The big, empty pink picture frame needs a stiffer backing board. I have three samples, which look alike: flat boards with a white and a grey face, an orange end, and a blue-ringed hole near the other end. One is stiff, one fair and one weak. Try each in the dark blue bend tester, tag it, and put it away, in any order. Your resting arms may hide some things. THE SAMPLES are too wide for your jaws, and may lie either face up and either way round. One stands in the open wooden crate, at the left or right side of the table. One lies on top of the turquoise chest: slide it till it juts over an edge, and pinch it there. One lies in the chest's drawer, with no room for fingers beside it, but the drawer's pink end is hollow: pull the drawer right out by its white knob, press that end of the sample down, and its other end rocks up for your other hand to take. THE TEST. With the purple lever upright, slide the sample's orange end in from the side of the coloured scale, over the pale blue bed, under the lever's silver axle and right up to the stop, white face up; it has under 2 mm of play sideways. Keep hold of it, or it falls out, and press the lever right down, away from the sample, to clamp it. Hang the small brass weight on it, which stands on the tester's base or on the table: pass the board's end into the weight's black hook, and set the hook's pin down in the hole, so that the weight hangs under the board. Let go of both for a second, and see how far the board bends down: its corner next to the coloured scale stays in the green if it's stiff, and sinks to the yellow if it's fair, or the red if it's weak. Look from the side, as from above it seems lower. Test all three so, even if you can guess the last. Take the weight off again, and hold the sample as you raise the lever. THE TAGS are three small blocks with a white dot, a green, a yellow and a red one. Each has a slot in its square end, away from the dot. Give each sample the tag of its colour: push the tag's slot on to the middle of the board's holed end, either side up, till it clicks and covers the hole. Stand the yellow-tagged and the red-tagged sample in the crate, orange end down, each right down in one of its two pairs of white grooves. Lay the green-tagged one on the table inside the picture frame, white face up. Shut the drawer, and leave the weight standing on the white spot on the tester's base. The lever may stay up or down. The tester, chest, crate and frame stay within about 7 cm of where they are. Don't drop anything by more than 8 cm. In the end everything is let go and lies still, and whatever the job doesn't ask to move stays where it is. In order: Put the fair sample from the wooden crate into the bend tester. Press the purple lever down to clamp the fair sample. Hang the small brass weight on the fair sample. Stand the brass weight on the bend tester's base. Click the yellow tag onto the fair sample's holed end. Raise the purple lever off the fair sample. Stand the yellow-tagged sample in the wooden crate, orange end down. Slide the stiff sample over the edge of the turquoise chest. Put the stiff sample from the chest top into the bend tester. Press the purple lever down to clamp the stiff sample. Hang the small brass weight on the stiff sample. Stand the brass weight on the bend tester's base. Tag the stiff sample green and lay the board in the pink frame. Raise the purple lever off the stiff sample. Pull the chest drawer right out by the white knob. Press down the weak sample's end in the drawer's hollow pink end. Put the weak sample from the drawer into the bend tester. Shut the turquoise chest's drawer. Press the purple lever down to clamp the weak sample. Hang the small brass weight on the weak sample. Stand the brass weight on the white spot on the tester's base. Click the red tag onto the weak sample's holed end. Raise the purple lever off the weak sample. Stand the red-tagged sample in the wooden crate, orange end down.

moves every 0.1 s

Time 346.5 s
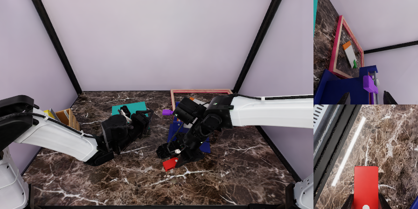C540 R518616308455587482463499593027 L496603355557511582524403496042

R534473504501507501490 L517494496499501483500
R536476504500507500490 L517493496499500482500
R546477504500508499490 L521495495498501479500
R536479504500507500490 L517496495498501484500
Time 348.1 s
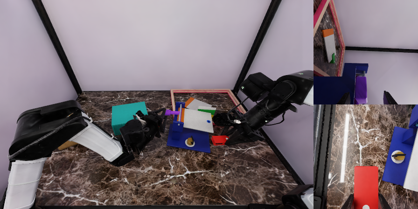C540 R561600320450587498498501600027 L511604360559496581491400501042

R533486517503505503490 L510505510498502503500
R532489522504506503490 L507506507498502503500
R530493526504505503490 L505507503498501503500
R531496531505507503490 L504507500499502503500
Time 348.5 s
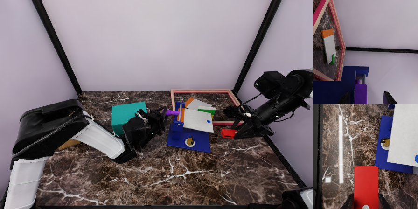C540 R571600326449586503508501600027 L512604362559496581492400502042

R522495524505504502490 L504505500
R518500526505504502490 L504505500499502502466
R515506530505504502490 L504504500499502501466
R518513537505507503490 L503503500499501501478
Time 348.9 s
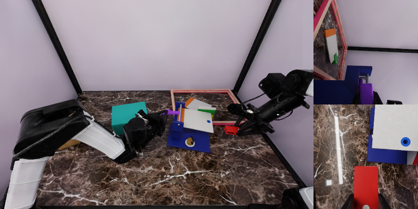C540 R577604333448585506515503599027 L513605361559498581493400503014

R512518540505506502490 L502499500500501500494
R503518537506504502490 L502500500500501501494
R496517531505503502490 L502500500500501501494
R494516526504503502490 L502500500
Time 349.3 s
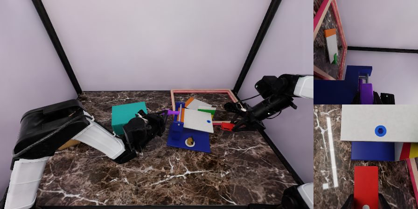C540 R579611342448585510520500598027 L513605361559498581492400503014

R495509517503503502490 L502499500
R491503513503502501490 L502499500
R489499509502501501490 L502499500
R487497508 L502500500
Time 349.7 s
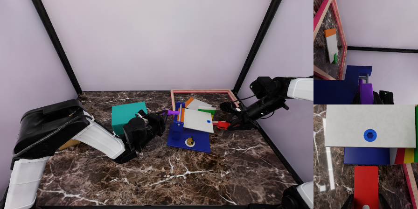C540 R577613346448584512520498598027 L513605362559498581492400503014

R492498506 L502500500
R494497506 L502500500
R494495506 L502500500
R491494505 L502500500
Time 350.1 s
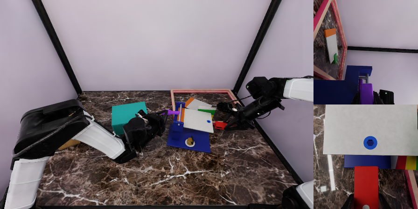C540 R574614346447584511520499598027 L513605362559498581492400503014

R490494505 L502499500
R492494506 L502500500
R497495506 L502500500
R500495506502502500490 L502500500
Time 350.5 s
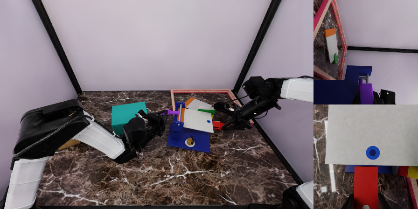C540 R572614346447584511520500598027 L513605362559498581492400503014

R501495506 L502500500
R501495506 L502500500
R501495505 L502500500
R501495504 L502500500
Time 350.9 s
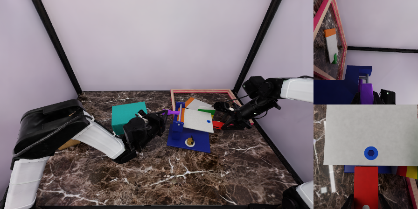C540 R572613347447584512521500598027 L513605362559498581492400503014

R501495504 L502500500
R501496504 L502500500
R501496504 L502500500
R501496504 L502499500
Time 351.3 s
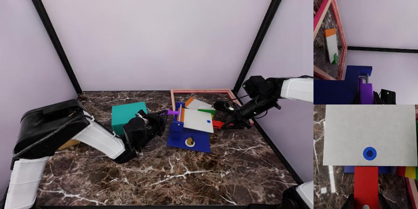C540 R571613347447584512521499598027 L513605362559498581492400503014

R501497503 L502500500
R501498502 L502500500
L502499500
L502500500
L502500500
R498500500 L502500500
R496501499 L502500500
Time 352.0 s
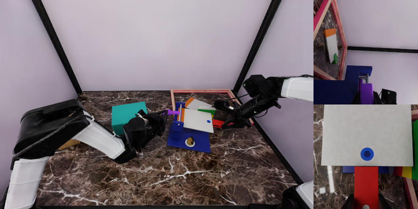C540 R572612348447584513521498598027 L513605362559498581492400503014

R495501500 L502500500
R493501499 L502500500
R495501499 L502499500
R496501498 L502499500
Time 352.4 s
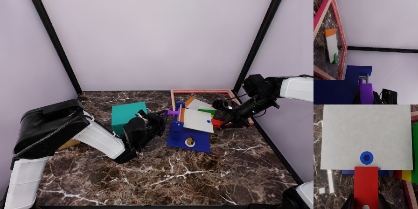C540 R570612348447584514521498598027 L513605362559498581492400503014

R498501498 L502500500
R498501498 L502500500
R498501498 L502500500
R498501498 L502500500
R498501498 L502499500
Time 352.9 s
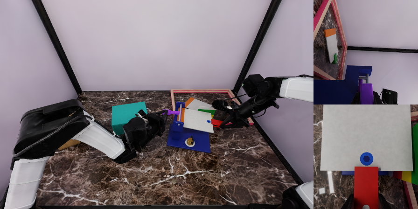C540 R570612348447584514521498598027 L513605362559498581492400503014

R499501498 L502499500
L502500500
L502500500
R500501498 L502500500
R500501498 L502500500
L502500500
R501501498 L502500500
L502500500
L502499500
L502500500
L502500500
L502499500
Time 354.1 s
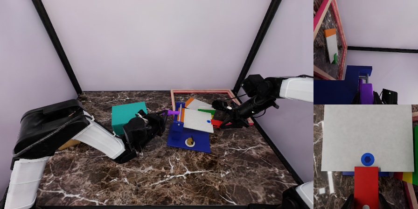C540 R570612348447584513521498598027 L513605362559498581492400503014

L502500500
L502500500
L502500500
R497500501500499503490 L502500500
R494500501500499506490 L502499500
R492500503501498507490 L502500500
R490499505502498508490 L502500500
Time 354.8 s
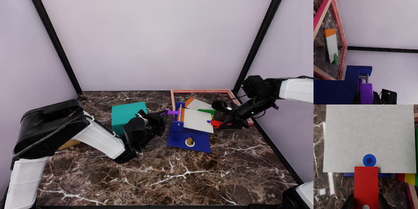C540 R569613348446583513521498598027 L513605362559498581492400503014

R490498508503498508490 L502500500
R489497509503497508490 L502500500
R489497509503497508490 L502500500
R489496509503497508490 L502500500
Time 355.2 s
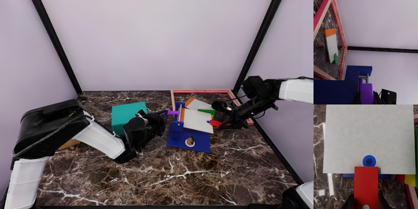C540 R569613348445582514521498598027 L513605362559498581492400503014

R490496509503498508490 L502500500
R491497508502498507490 L502500500
R493499506501498506490 L502500500
R494499506501498505490 L502500500
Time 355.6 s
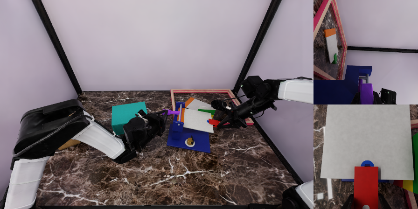C540 R567613349441580514520498598027 L513605362559498581492400503014

R495498505501498504490 L502500500
R498497504 L502500500
R499496503 L502499500
R499496502 L502499500
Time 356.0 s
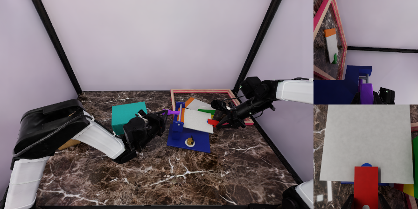C540 R567613349440579513519498598027 L513605362559498581492400503014

R499496502 L502500500
R499496502 L502500500
R499496502 L502500500
R499496502 L502500500
R499496502 L502500500
R499496502 L502499500
R499496502 L502500500
R499496502 L502500500
R499496502 L502500500
R499497502 L502500500
R499497502 L502500500
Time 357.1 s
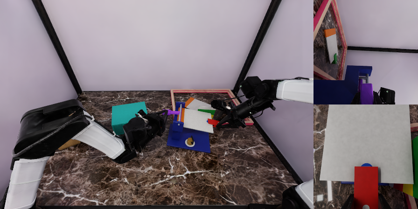C540 R567613349440579513519498598027 L513605362559498581492400503014

R499498502 L502500500
R499498502 L502499500
R499495502501502495490 L502500500
R499491501500503490490 L502500500
R497493502500503491490 L502500500
R496497502500503493490
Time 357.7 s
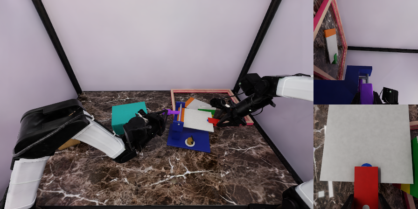C540 R567611350444582512519499598027 L513605362559498580493400503014

R495502501500502496490 L502500499
R493504500500502497490 L502500498
R494504500500502497490 L502500498
R494504500 L502500498
